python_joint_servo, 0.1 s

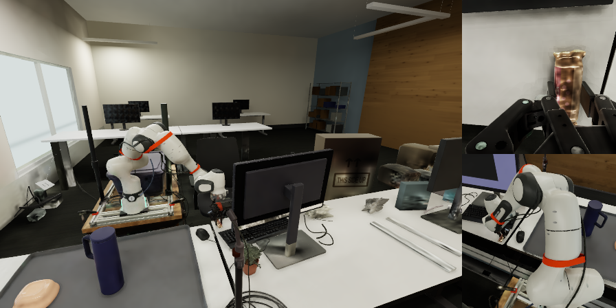R joints 31 39 29 -114 -34 146 -103, 297 522 13, 1 1 -100, 13 -99 0, 28. Camera 1455 274 813, -92 26 -28, 27 96 0
arm.servo_j([0.533, 0.677, 0.509, -1.992, -0.590, 2.545, -1.798])
arm.gripper.move(0.028)

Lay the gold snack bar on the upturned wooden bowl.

arm.servo_j([0.452, 0.567, 0.591, -2.055, -0.524, 2.491, -1.846])
arm.gripper.move(0.012)
